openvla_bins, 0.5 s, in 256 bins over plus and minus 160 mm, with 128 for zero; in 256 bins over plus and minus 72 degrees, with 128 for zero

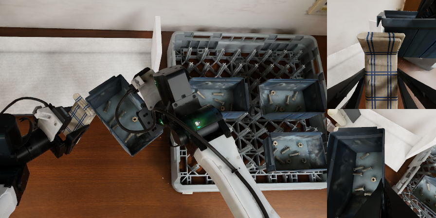R -44 -3 754, -48 -11 87, 75 -56 35, 3. L -219 26 784, 64 -46 62, 69 70 -20, 62. Camera 953, 10 -32 -94

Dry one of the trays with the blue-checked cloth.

127 129 127 128 128 128 0 101 142 121 127 128 127 127
